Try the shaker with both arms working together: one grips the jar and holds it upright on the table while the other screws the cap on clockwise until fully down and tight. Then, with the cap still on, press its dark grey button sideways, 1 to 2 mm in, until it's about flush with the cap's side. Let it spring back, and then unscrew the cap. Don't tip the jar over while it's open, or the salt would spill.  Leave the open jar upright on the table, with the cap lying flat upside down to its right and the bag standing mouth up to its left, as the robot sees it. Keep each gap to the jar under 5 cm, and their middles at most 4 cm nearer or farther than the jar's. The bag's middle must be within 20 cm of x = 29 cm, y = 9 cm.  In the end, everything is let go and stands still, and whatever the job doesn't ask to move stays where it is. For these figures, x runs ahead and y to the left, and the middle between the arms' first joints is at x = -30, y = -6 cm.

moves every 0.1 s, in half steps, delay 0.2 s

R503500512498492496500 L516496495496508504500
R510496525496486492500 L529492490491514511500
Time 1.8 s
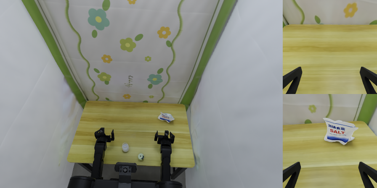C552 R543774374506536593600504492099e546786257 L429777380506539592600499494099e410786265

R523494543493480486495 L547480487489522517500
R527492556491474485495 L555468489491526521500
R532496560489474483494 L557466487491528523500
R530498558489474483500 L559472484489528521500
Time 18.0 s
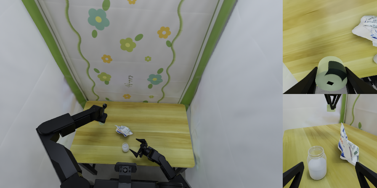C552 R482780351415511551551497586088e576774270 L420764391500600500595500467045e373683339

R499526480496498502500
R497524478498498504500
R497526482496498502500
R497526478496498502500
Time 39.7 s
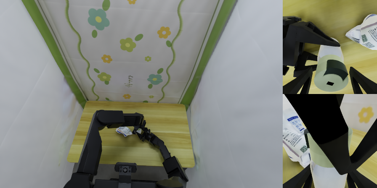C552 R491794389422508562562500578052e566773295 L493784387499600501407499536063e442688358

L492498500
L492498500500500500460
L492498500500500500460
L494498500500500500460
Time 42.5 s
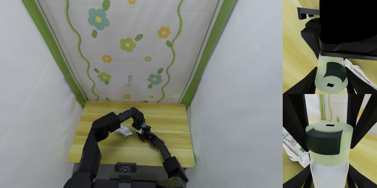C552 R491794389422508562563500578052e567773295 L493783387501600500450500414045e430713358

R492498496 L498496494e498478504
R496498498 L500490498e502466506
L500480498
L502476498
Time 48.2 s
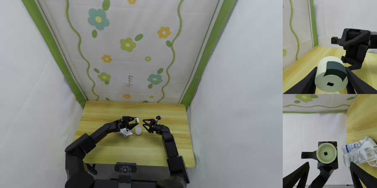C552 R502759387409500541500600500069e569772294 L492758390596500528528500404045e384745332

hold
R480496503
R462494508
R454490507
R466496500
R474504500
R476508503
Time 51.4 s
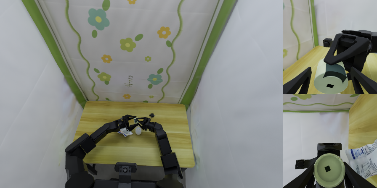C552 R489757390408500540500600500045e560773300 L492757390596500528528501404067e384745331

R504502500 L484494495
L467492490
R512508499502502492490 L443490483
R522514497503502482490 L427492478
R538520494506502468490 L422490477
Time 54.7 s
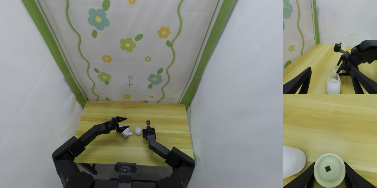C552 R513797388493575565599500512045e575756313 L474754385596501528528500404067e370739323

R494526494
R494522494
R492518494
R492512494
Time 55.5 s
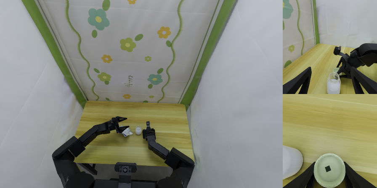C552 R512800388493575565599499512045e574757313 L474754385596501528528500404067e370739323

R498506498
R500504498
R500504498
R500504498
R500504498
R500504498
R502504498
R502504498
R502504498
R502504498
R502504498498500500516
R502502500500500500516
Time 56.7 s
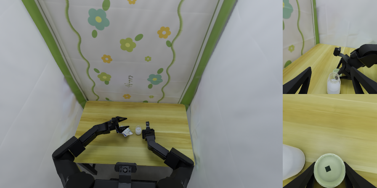C552 R511801388492576565599500512045e574758312 L474754385596501528528500404067e370739323

R502502500500500500514
R498490504
R498484508
R498484508
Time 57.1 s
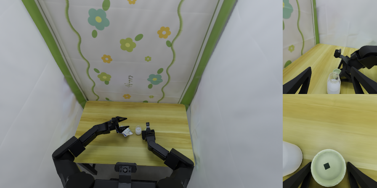C552 R512803387493577563599500511059e574758312 L474754385596501528528500404067e370739323

R498488506
R501472488
R504454472
R500418464
R508400461
R504382470506496500500
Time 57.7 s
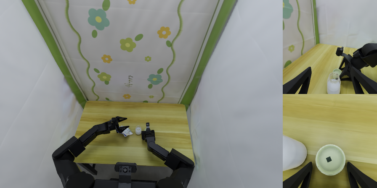C552 R512799383493578562600501510059e575757312 L474754385596501528528500404067e370739323

R498382470506494500500
R499426480506494500500e517474511
R502470492506496500500e510494497
R508502494
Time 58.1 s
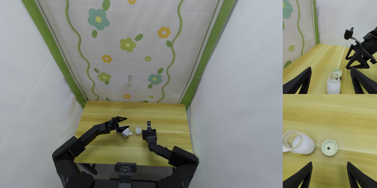C552 R512779377493577563599500511059e580750316 L474754385596501528528500404067e370739323

R508504494
R506502496
R506502496
R506500498
R506500498
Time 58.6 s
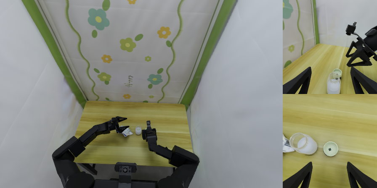C552 R512777377493577564599500512059e580749316 L474754385596501528528500404067e370739323

R504500498
R502500500
hold
hold
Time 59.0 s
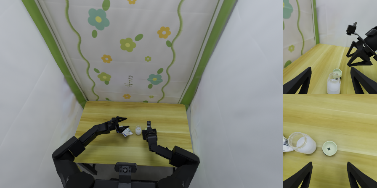C552 R513777377493576564599500511059e581749316 L474754385596501528528500404067e370739323

hold
hold
hold
hold
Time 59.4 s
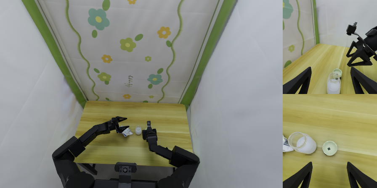C552 R513777376493576564599500511059e581749316 L474754385596501528528500404067e370739323

hold
hold
hold
hold
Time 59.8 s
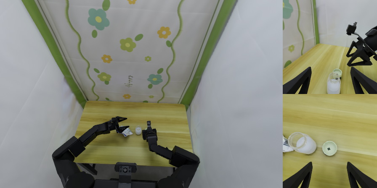C552 R513777377493576564599500511059e581749316 L474754385596501528528500404067e370739323

hold
hold
hold
hold
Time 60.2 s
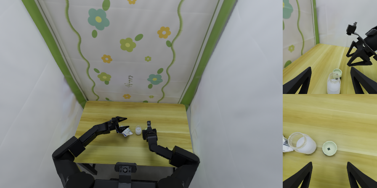C552 R513777377493576564599500511059e581749316 L474754385596501528528500404067e370739323

done
